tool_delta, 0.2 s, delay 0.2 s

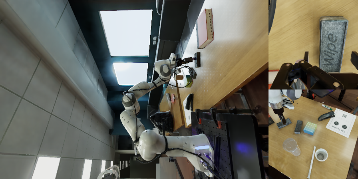R 1102 468 -384, -4 99 -14, 99 2 -11, 82. Camera 514, 99 -4 -12, 4 100 0

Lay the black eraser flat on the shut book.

R497506520498500500499
